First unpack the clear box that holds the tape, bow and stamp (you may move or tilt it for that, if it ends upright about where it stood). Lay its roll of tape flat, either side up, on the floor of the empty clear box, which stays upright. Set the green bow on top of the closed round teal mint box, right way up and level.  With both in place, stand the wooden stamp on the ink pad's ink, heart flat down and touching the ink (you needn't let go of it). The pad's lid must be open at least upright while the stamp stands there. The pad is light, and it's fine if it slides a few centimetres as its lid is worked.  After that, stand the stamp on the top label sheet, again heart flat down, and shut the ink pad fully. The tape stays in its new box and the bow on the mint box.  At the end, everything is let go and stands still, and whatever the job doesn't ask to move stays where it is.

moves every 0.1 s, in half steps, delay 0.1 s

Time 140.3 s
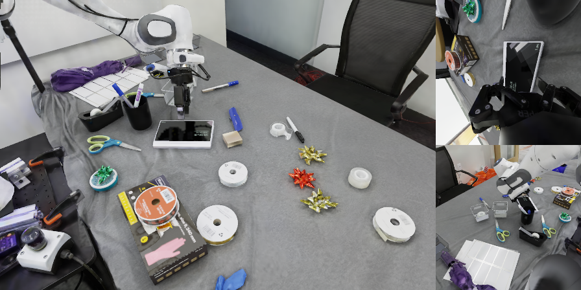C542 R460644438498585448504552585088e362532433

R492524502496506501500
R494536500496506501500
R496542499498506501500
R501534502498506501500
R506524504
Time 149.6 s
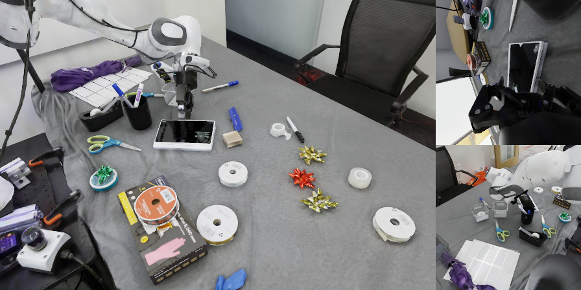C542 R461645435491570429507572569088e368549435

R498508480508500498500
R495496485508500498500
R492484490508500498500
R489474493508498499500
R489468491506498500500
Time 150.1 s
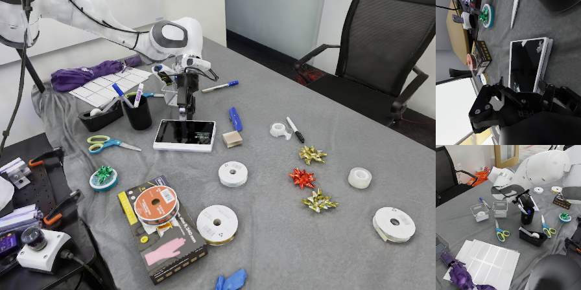C542 R462645432491570429509572569088e368548435

R487464487506498500500
R486460482506498500500
R484456476507496502500
R483454468509496501500
R484454463513496500500e450438502
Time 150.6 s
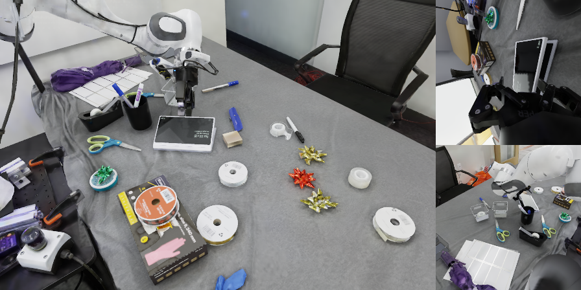C542 R462638430491571430510571570088e366544435

R484468470513496500500e456448502
R482482478511496501500
R482498489509498501500
R484506495509498501500
R487510498508496499500
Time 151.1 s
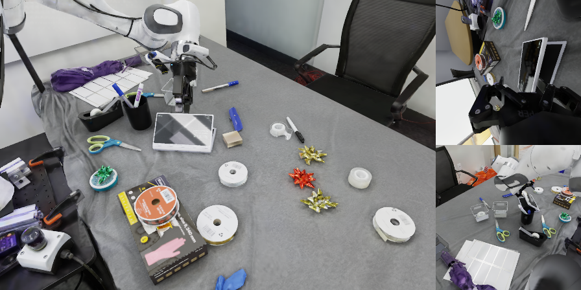C542 R462632426491572431509570571088e362538435

R487508498508496499500
R487506498506498500500
R488504496
R494502494
R498502494
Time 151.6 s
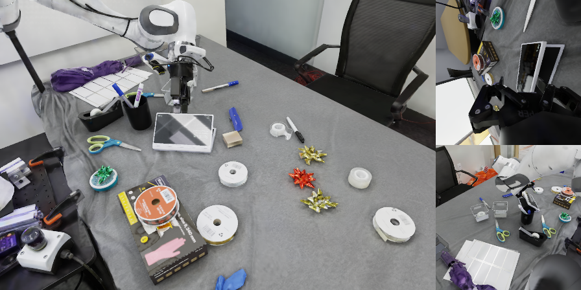C542 R460633426493574433508567573088e360537435

R501502497
R502500499
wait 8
R501492489504502499500
R497484478506506500500
R494478462515506499500
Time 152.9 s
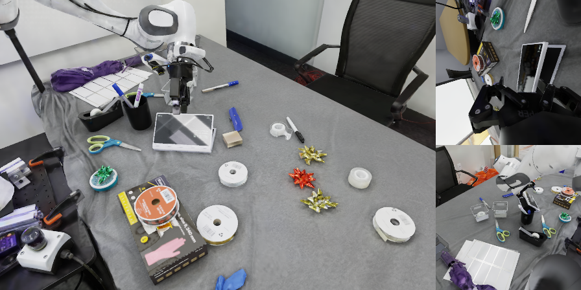C542 R460633425492574434509567574088e359536435

R488474449523504499500
R482476439533502498500
R474480433539502496500
R464488430543502496500
R460494429546502498500
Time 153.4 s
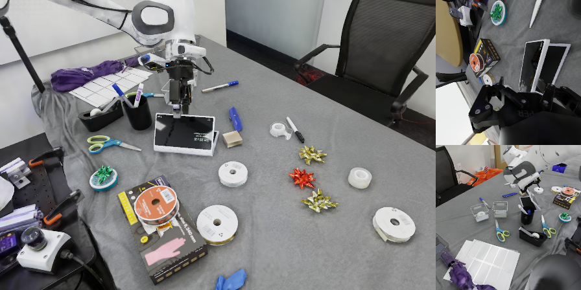C542 R462629416494583445512555583088e357527432

R458502430546500498500
R459508431546500498500
R461512439544500498500
R464514449539500498500
R468514460535500499500
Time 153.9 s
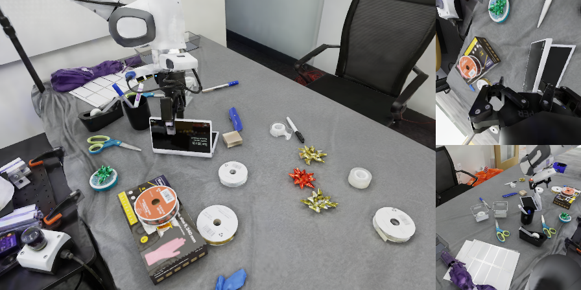C542 R459629402497595470514530594088e355511424

R475510475525500500500
R481510481519498500500e508466468
R487510485515498499500e506476475
R489512485512498498500
R492512482512498498500
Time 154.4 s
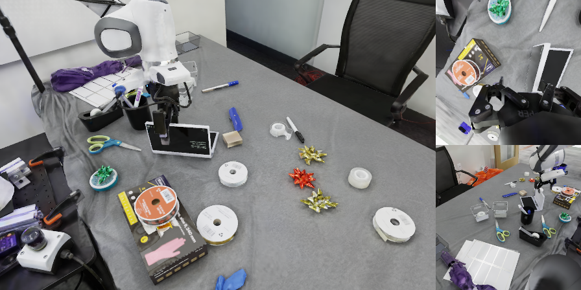C542 R457630399497598481514519597088e357504418

R491512480510500499500
R493512479512500498500
R494510483510500499500
R495510491508500499500
R497508497506498500500
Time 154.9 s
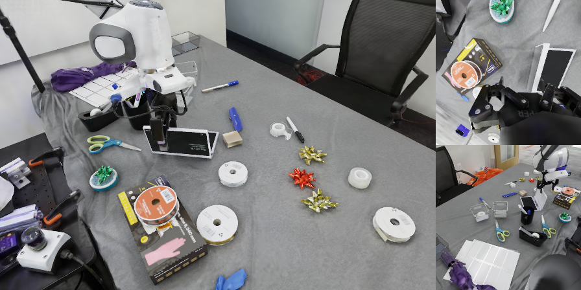C542 R456632395498599486514514598088e358502415

R496508501
R497508503
R498508501
R498506501
hold
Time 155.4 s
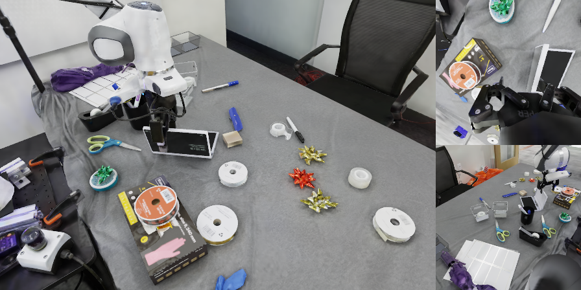C542 R455632395498599487513513598088e359501414

hold
hold
hold
hold
hold
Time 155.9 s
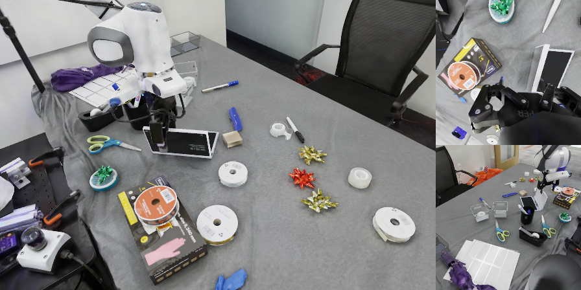C542 R455632395498599488513512598088e359500413

hold
R501492504
R502482508
R502468514
R505454522
R516430529498498501480
R526410534499496503480
R562426547499486504483
R595448557502478506493
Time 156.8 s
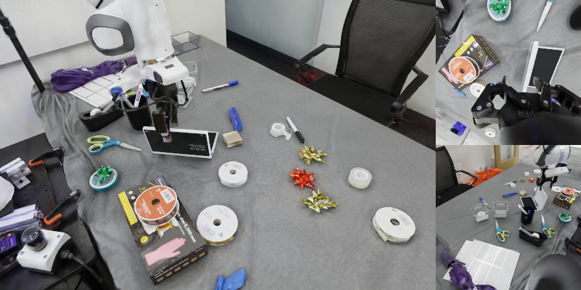C542 R460623400501600491510509599068e359499412

R619472560502470506500
R634488557501466508500
R641510551498462507500
R643528552496458508500e614608534
R630566550496458508500e614628540
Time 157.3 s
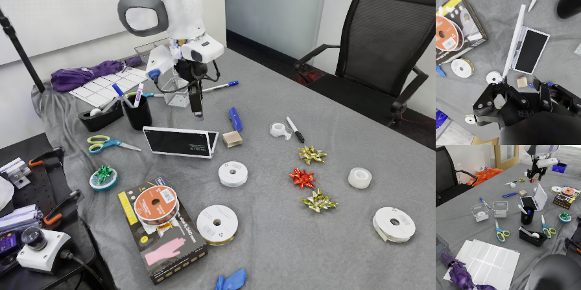C542 R482618412503600499489501599069e371505410

R618600552496458508500
R591622542496462508500
R572630533496466508500
R550610524496474508500e559624533
R538582521496480506500e540608531
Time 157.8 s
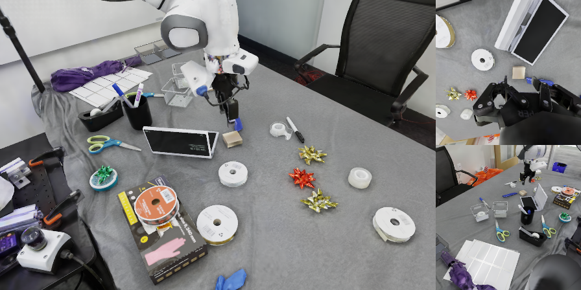C542 R498635419502600502468499595069e386520413

R525550517495486504500
R515526514493490504500
R508510510493492504500
R502502508496496506500
R499502504496496506500
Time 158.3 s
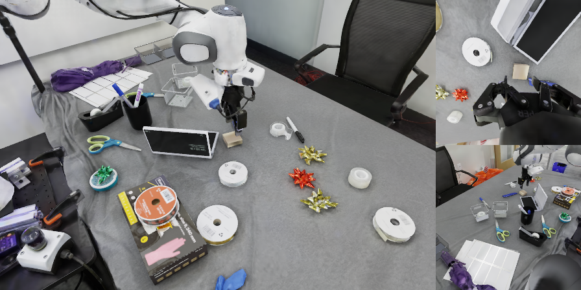C542 R502641420502600502464499593069e390529416

R499504503496498506500
R498506501495498504500
R498508501
R498508501
R498504501
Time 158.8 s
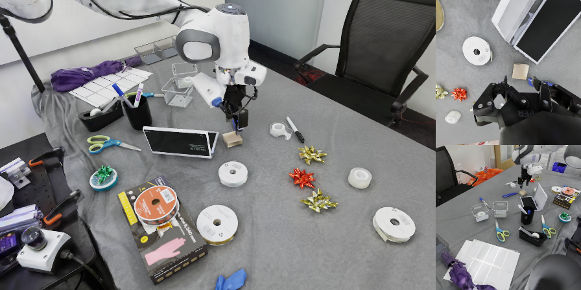C542 R502641421500600501462499593069e390531416

hold
R498496501
R498494501
R498496501
R498498501
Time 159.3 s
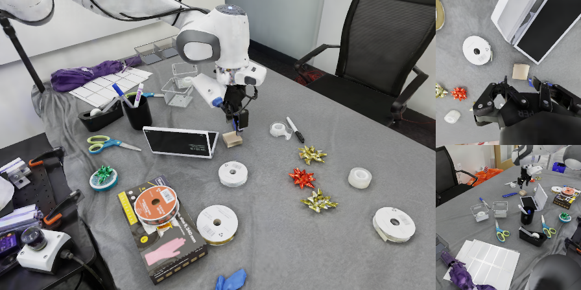C542 R502642421500600499462501592069e390532417

R496498501
R496498501
R493498511503508501500
R490498520503514501500
R490498520503512501500
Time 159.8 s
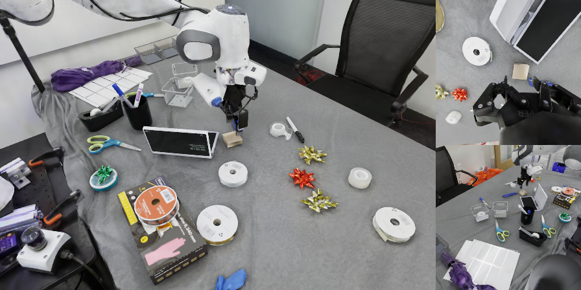C542 R502642421500600499464500593069e390532417

R492498515500508500500e491506511
R496516508e496520512
R498536501
R500540494
R503548491
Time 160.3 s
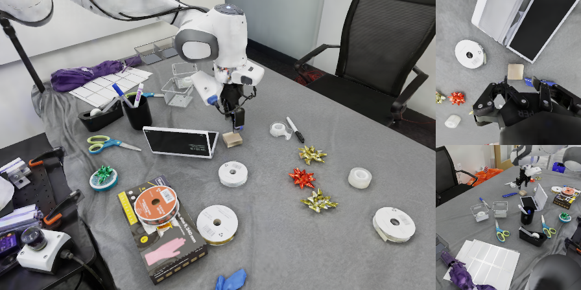C542 R500644424499600501469499595069e389534419

R506548494e503548516
R510544497e501550516
R512532498
R510530497497494499500
R510524497497494499500
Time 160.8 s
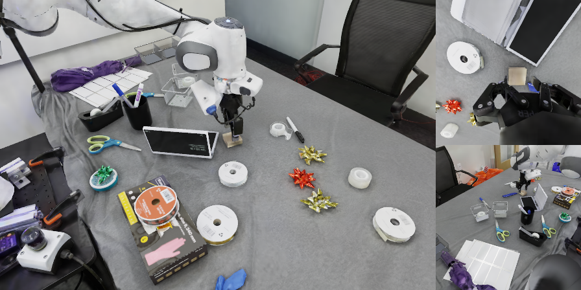C542 R500650424499600501471499596069e389539420

R509522495e501536510
R509522495e499538511
R508524493497494499500
R508528493497494499500
R506524494497494499500
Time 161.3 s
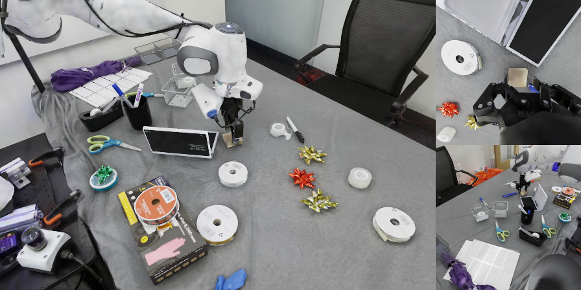C542 R500653424499600501471498596069e389543422

R506516494497494499500
R508510493e499522504
R509506495e499518504
R508504493
R506506494
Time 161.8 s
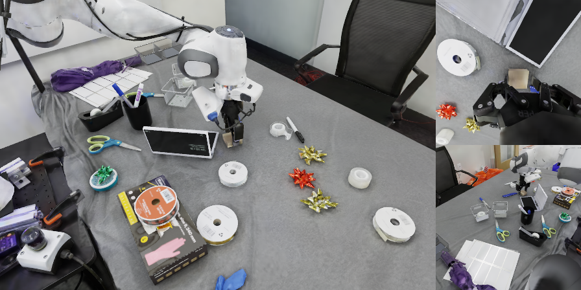C542 R500655424499600501470499595069e389545422

R504506494
R503506495
R501502497
R502500499500500500460
R501498502500500500460
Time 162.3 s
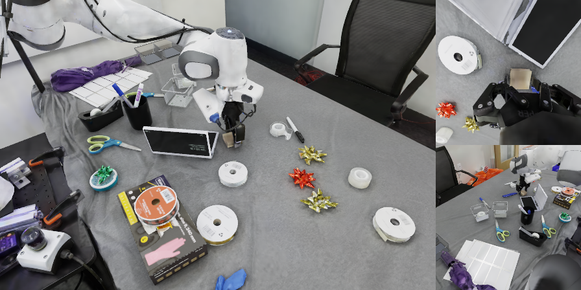C542 R501656423500600500468500595066e389547423

R501498502500502500460
R498498501500502500460
R498500501500502500460
R498500501500502500460
R498500501500502500460
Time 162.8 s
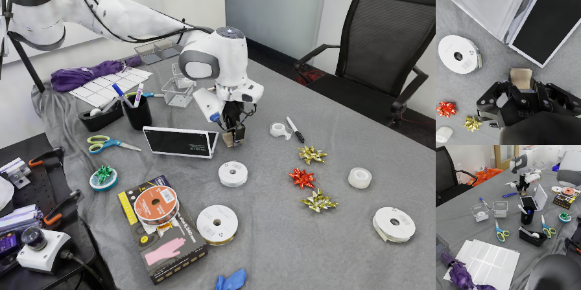C542 R501655423500600500468500595050e389547423

hold
hold
hold
hold
hold
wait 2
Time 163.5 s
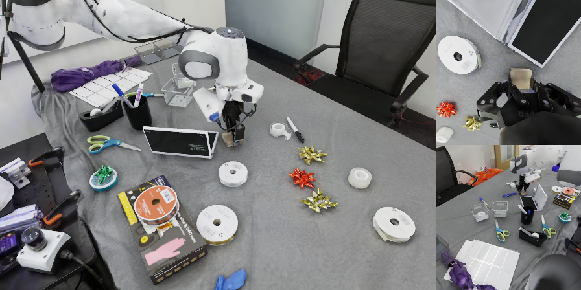C542 R501655423500600500469500595050e389547423

hold
R496484499
R493468498
R487446500500498500490
R481426500
R451434505501482502490
R425448508501468504490e434440530
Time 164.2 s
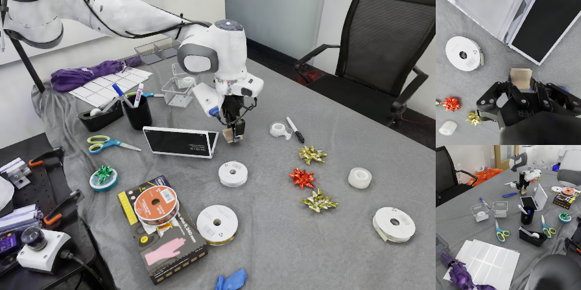C542 R501649424501600499468501595050e385544425

R395472507501454504490e417438536
R378488506501450504490
R372496508501448502490
R374498508502448499490
R388496505504450499490
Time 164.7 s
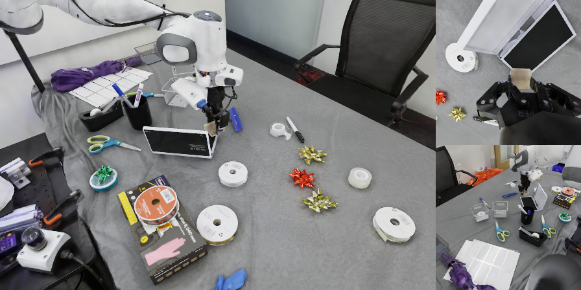C542 R482647427499600498442501582050e373537430

R398494504506454498490
R422492500506464498490
R441492498506472498490
R465492497506482498490
R482492495506488498490
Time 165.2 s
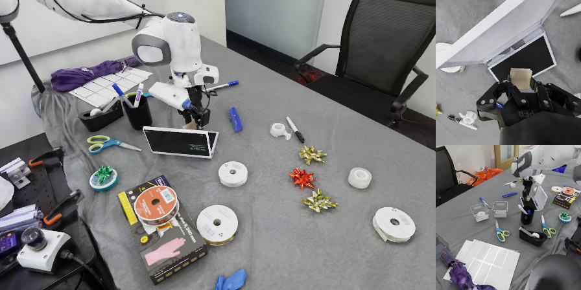C542 R468647429498600498427500568050e362531433

R492494496505492496490
R497494497505494496490
R497496499505496496490
R498496501503496497490
R497496503
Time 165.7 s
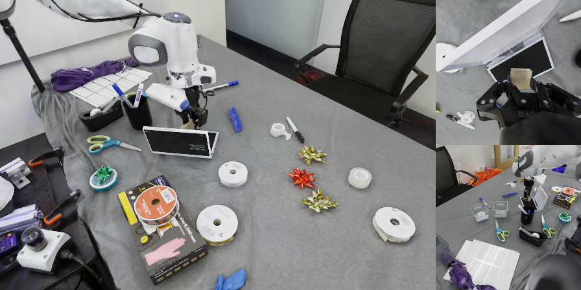C542 R468646428499600499426500567050e361529432

R497498505
R497500503
hold
hold
hold
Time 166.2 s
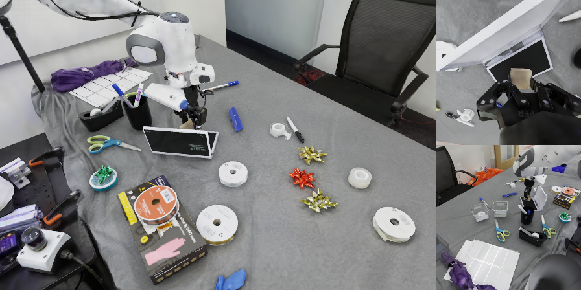C542 R467646428500600500425500566050e360527432

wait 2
R501514496
R498526494
R498532494
R500534494
R506528492
R510524492
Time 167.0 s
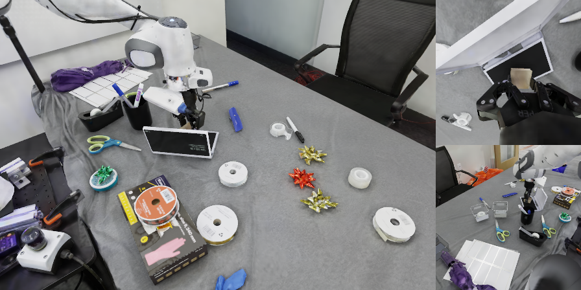C542 R465649428499600500425499566051e361528432

R512522492
R513522494
R513524496
R513526496
R513526496
